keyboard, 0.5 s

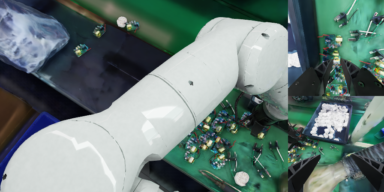R 556 576 12, 18 83 52, 94 1 -33, 89. L 376 763 204, 0 100 0, -55 0 -83, 30. Camera 805, 0 93 37, 100 0 0

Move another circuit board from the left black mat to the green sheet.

L> a88 r18 w41 i1 e2 j1 x1
